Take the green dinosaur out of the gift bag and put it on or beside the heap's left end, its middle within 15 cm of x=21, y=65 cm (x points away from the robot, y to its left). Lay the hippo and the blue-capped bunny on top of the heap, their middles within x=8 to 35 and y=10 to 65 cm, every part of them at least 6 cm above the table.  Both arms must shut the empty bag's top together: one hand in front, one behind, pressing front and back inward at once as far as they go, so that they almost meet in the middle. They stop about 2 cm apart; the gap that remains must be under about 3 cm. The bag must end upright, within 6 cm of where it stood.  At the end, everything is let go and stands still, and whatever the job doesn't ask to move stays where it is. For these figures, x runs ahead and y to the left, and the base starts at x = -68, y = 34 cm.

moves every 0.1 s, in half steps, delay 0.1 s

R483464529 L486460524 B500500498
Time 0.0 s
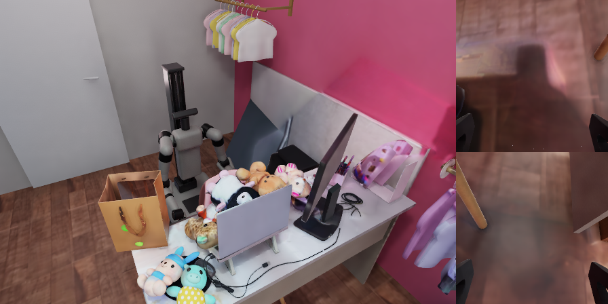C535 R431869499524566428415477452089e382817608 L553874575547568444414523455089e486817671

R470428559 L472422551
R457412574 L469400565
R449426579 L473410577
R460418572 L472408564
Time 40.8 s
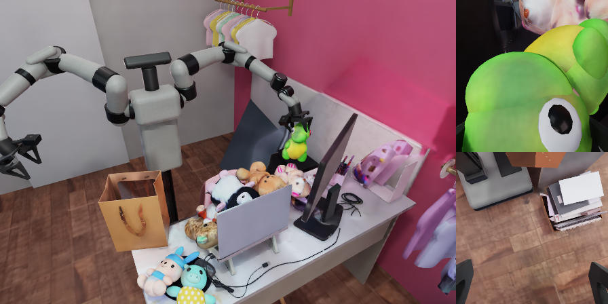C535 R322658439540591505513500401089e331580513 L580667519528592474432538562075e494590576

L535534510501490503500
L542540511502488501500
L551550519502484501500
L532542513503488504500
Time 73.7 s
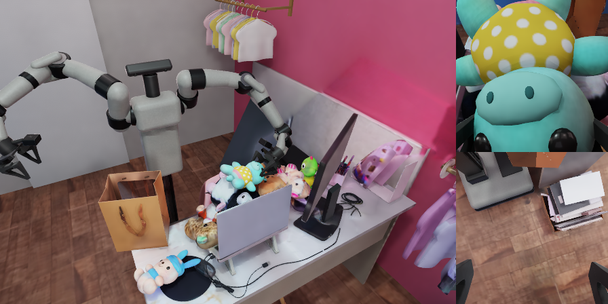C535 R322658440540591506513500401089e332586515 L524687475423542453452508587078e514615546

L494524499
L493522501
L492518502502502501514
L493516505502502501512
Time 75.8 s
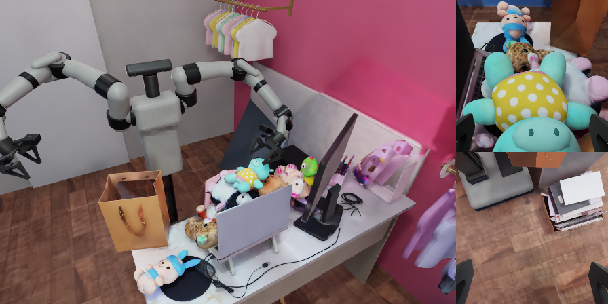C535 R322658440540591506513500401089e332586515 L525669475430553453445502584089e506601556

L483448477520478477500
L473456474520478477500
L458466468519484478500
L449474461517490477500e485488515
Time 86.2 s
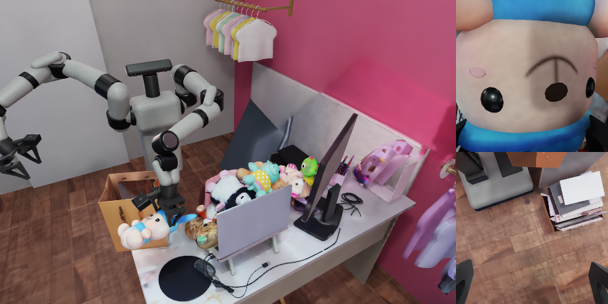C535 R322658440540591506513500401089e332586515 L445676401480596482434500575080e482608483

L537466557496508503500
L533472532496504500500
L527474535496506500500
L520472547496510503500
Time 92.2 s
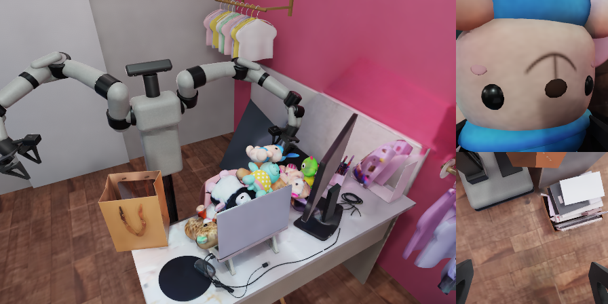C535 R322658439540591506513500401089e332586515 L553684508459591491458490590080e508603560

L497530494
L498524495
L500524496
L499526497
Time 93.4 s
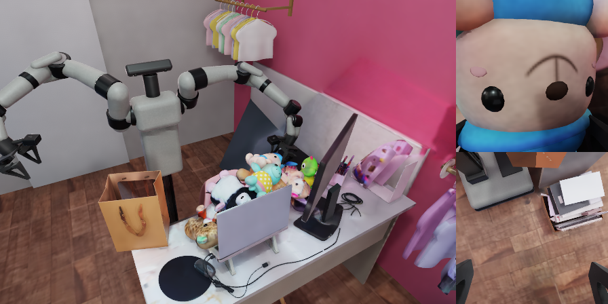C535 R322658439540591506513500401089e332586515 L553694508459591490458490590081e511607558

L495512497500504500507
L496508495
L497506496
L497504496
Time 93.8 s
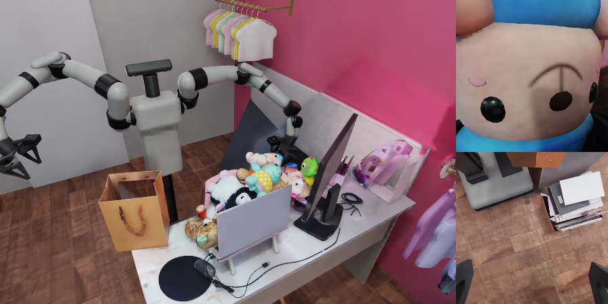C535 R322658439540591506513500401089e332586515 L553695508459591491458490590088e511607557

L497504496
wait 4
L517466502
L531432506
L537402500498496499500
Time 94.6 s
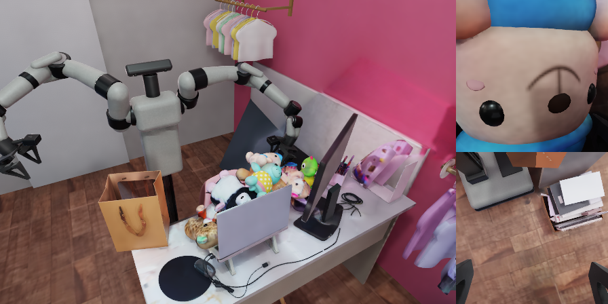C535 R322658439540591506513500401089e332586515 L553693508458590493460489591089e511607557

L531394494496494498500
L503392479493484496500
L480392466489476494500
L453400452487476495500
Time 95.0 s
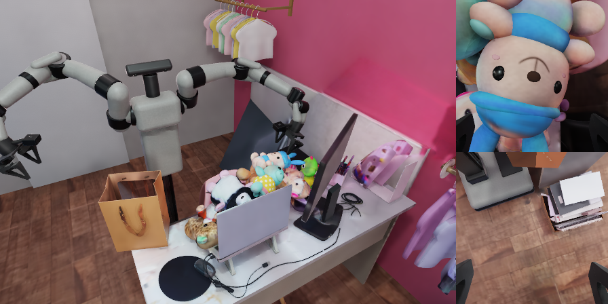C535 R322658439540591506513500401089e332586515 L555674504460591488455492589089e508602560

L447412443485474494500
L444442449491478495494
L450462454495480497494
L451474460498480499489
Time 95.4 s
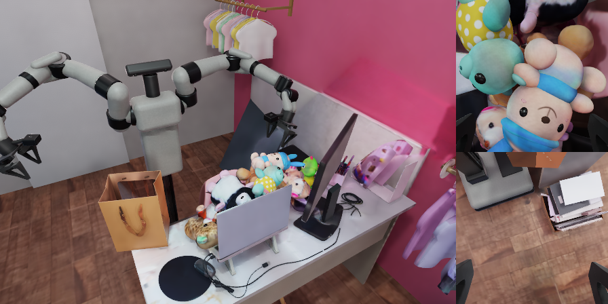C535 R322658439540591506513500401089e332586515 L544660493465591476442499581085e500596569

L468482476497486501492
L467486473496486498489
L461496467498482499489
L443496458499486502489
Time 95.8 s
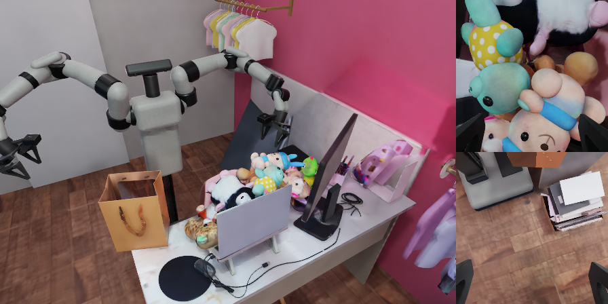C535 R322658439540591506513500401089e332586515 L536658486469591472433500575069e498595571

L463494468499490502493
L469496474500490500489
L472500476500490500489
L470498477499492502489
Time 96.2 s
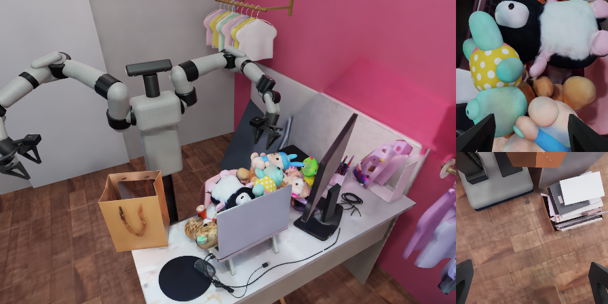C535 R322658439540591506513500401089e332586515 L529658480471591470428500569053e497594571

L477498480499494502494
L483498486500494500500
L484498487
L485498490499496502500
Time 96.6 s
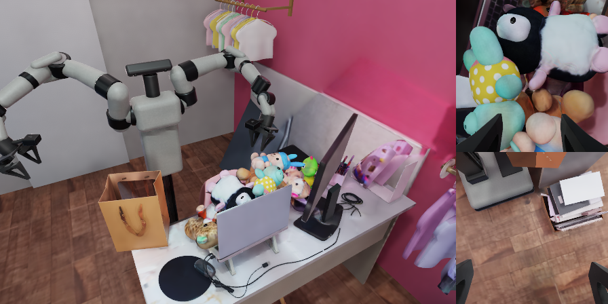C535 R322658439540591506513500401089e332586515 L524658476472591469426500567045e498594570

L487500491499494502500
L489500492
L487498491500496500500
L489498494
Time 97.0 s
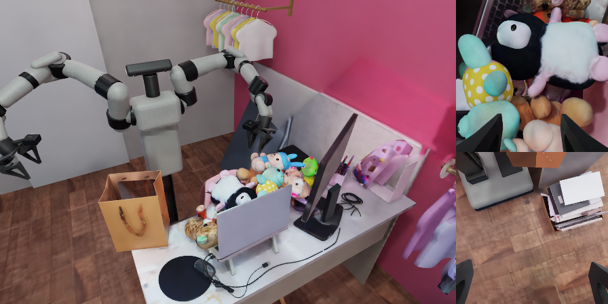C535 R322658439540591506513500401089e332586515 L522658474473591468424501565045e498594569

L495498497
hold
hold
hold
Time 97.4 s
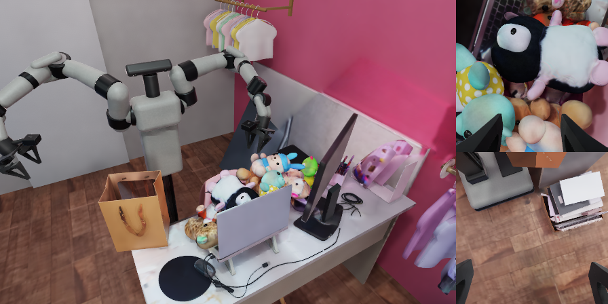C535 R322658439540591506513500401089e332586515 L521658473473591467424501565045e498594569

hold
B498500494
B495501488
B493501483
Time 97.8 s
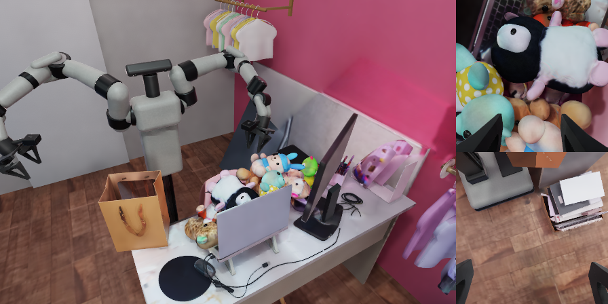C535 R322658440540591505513500401089e332586515 L521658473473591467424501565045e498594569

B491501481
B490502481
B490502481
B490502481
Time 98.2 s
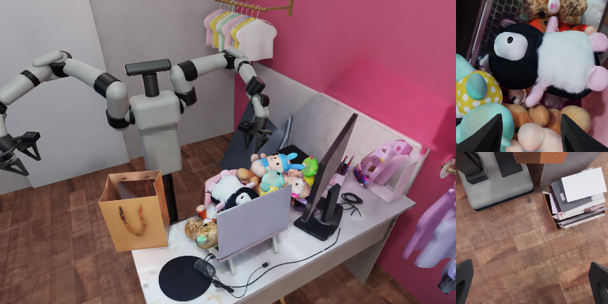C535 R318658445540591504510500400089e331586520 L518658471472591468426501567045e499594568

B490502481
B490502481
B490502481
B490502481
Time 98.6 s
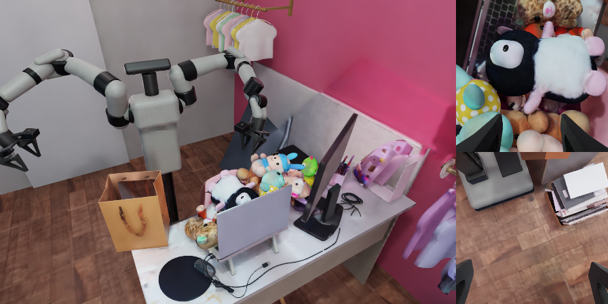C535 R314658451541591502506500400089e330586525 L515658469471591469429501570045e499594567

B489502481
B489502481
B489502482
B490502481
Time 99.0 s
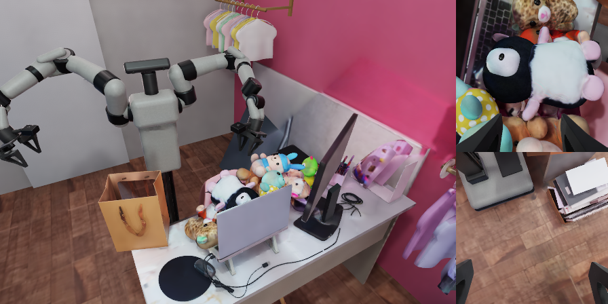C535 R310658458541591501502500400089e329586531 L512658468470591471431501573045e500594566

B490502481
B490502481
B490502481
B489502481
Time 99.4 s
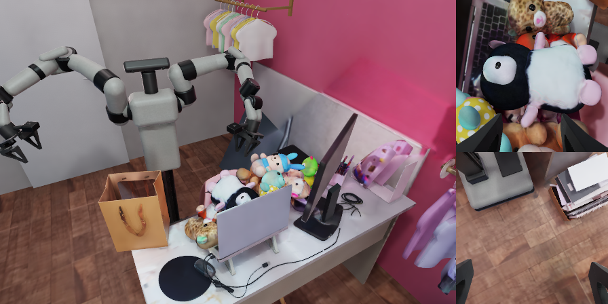C535 R307658464541591499498500400089e328586537 L508658467468591472434501575045e501594565

B489502481
B489502481
B490502481
B490502481
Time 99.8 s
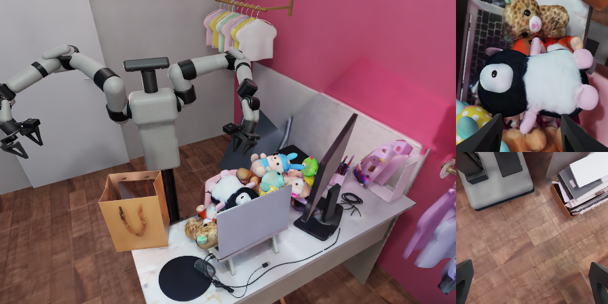C535 R304658471541591498494500400089e328586543 L505658466467591473437501578045e501594564

B490502481
B490502481
B489502481
B490502481
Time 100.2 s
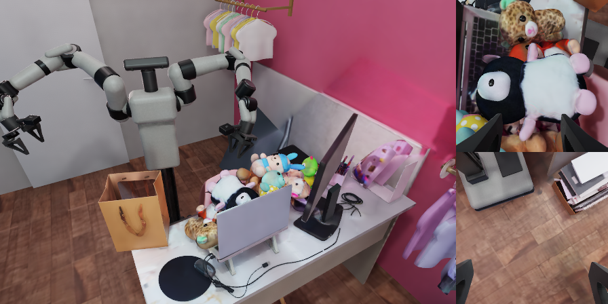C535 R301658477540591496490500400089e328586549 L502658465466591474440501580045e502594563

B489502481
B489501482
B489501481
B489501481
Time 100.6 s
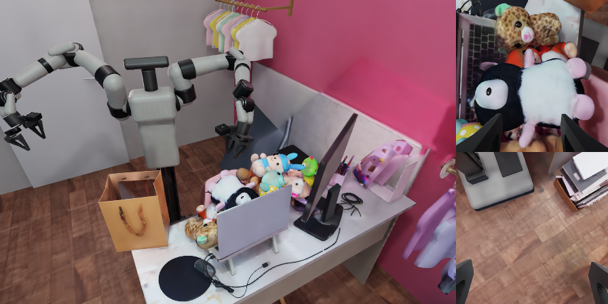C535 R298658484540591495486500401089e328586554 L499658464465591476444501583045e502594562

B490502481
B490502481
B490502481
B492501487
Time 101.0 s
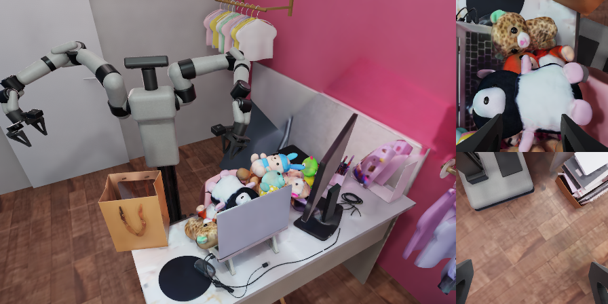C535 R296658491540591493482500402089e328586560 L495658463464591477447501585045e503594561

B495501493
hold
hold
hold
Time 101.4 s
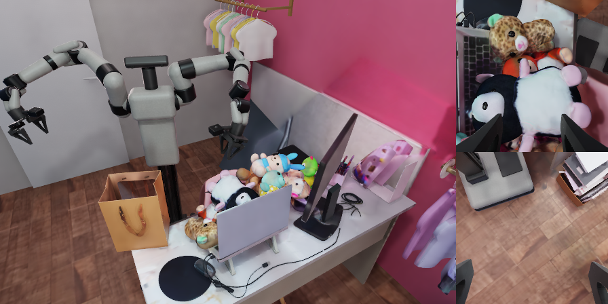C535 R295658495540591492481500402089e328586563 L494658463464591478448501586045e503594560

hold
R528506491496494497487 L476506488506504503494
R556508481492490497487 L451508475511508504494
R571510474489490496493 L433510466513512504500
R543508487492496499500 L449510477510510502500
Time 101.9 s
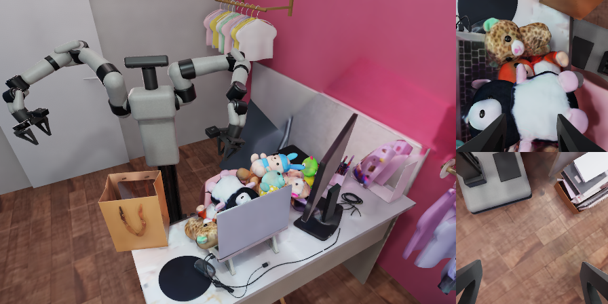C535 R302658492542590491486497401075e329586564 L489658460463591482450496587039e504594556

R543508487494496499488e511494506 L455512480512510502494
R554510481492494499488e513494506 L450510475514510502494
R571514478490490498493 L435512466513512504495
R543510485494494499500 L451512479511510504500
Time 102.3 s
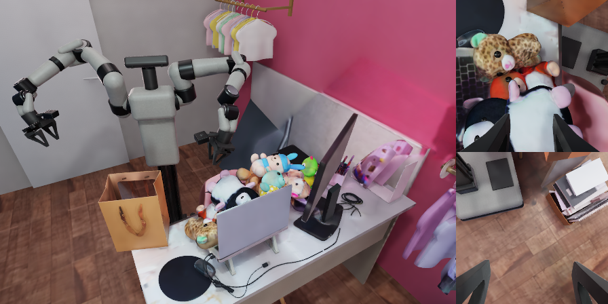C535 R314660488544589488491491401063e331585567 L479659455461592491455489589033e505595545

R543508487494496499488 L455512480512508502494
R554510481492494499488 L450510473514508502494
R573512476489490496492 L435512466513514504495
R545508483492494499500 L451512479510512504500
